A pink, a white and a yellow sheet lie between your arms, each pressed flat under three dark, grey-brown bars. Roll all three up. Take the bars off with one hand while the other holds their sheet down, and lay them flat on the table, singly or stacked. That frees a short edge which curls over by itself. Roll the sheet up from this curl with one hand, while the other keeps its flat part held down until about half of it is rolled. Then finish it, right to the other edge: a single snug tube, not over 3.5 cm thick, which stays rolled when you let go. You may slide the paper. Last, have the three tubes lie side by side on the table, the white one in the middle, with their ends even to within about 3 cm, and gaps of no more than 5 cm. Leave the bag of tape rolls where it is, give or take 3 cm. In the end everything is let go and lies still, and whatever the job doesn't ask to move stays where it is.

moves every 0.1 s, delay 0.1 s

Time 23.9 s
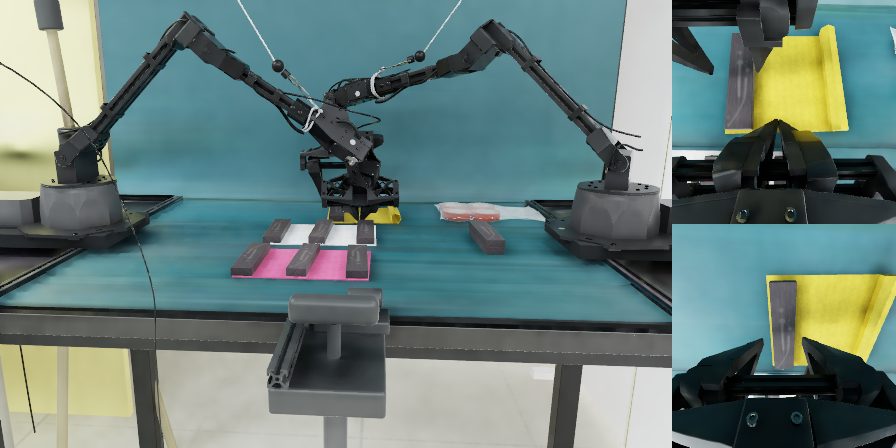C513 R501560542501600499600499497050 L513565527505569572600498495000

R502522497 L496506501
R501515498 L496506501
R501512498 L496506501
R501511498 L496506501
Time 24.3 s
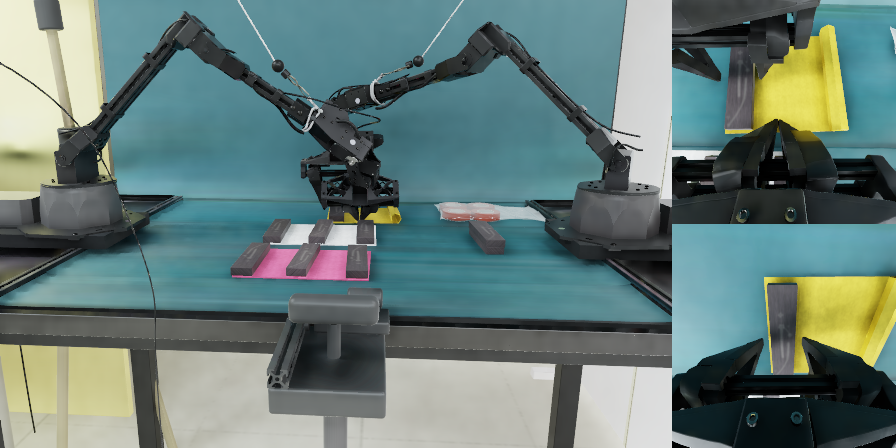C513 R501563542501600499600499497050 L513565527505569572600498495000

R501511498499499499492 L496506501
R501510498499499499492 L496506501
R501507498499500499468 L496506501
R501505498499500499472 L496506501
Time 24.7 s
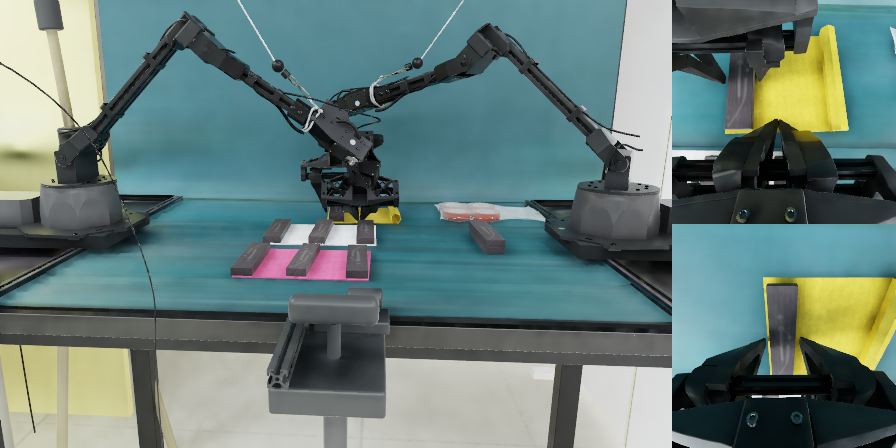C513 R501565542502600499600498498032 L513565527505569572600498495000

R500489506499500500483 L496506501
R500474514499500500484 L496506501
R508466518500500500484 L496505501
R516466520 L496506501
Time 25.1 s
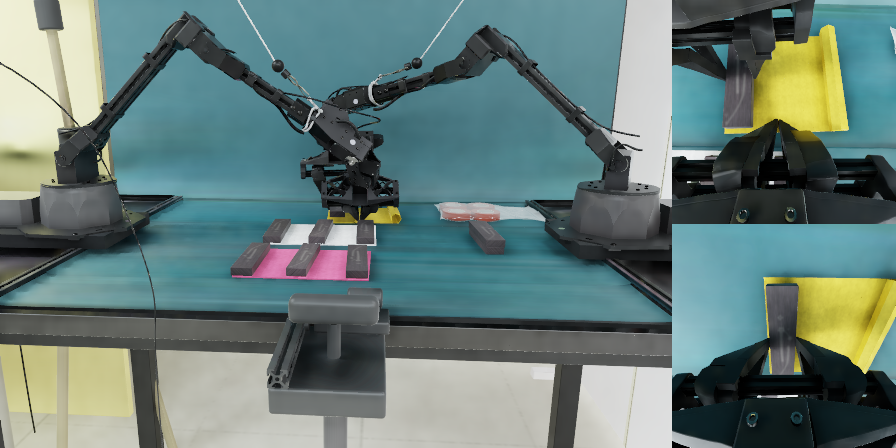C513 R502562543504600497600496499032 L513565527505569572600498495000

R537472512501502502490 L496505501
R554475503502501503490 L496506501
R564481496502501504490 L496506501
R567485493502501503490 L496506501
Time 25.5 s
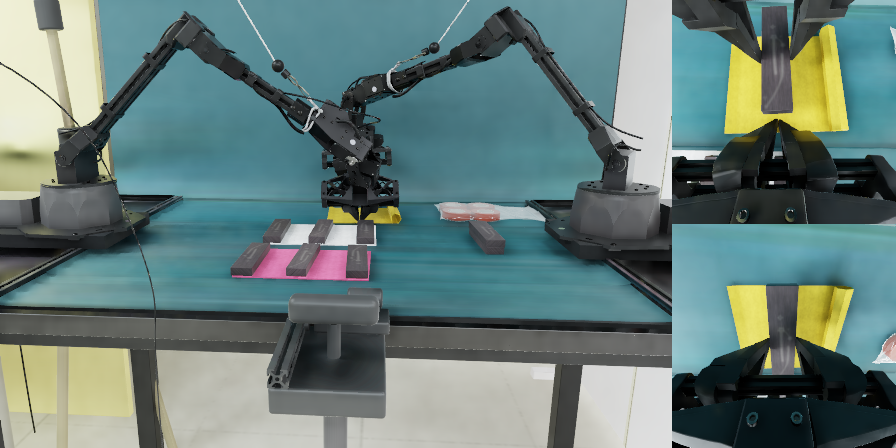C513 R516557545505600496600495499032 L513565527505569572600498495000

R564488487502501502490 L496506501
R560489482 L496506501
R552491472 L496506501
R546492463 L496506501
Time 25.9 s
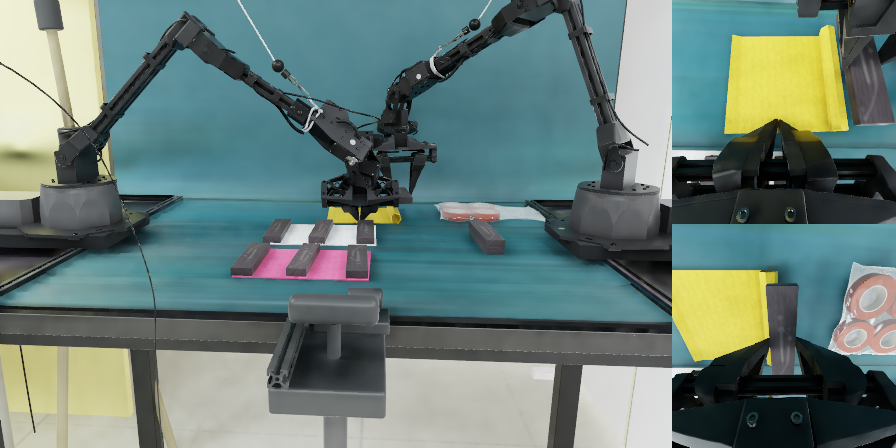C513 R538555539504600497600496498032 L513565527505569572600498495000

R538494452 L496505501
R532495444 L496506501
R527497437500500501490 L496506501
R526498435 L496505501
